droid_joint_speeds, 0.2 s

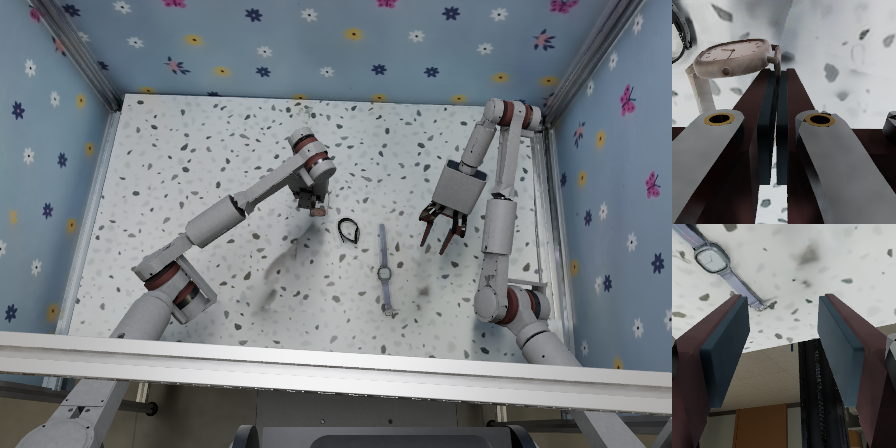R joints 149 -107 -67 -54 -15 141 25, 449 -157 133, -52 24 -82, -42 -91 0, 36. L joints -135 -92 147 -78 -35 103 132, 569 110 82, 5 -1 -100, 19 98 0, 2. Camera 77 55 1212, 36 0 -93, -1 -100 0

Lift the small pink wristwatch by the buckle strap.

[-0.01, 0.11, -0.23, 0.04, 0.38, 0.02, 0.19, 0.54, 0.31, -0.24, 0.16, -0.54, 0.35, 0.29, -0.02, 1.00]
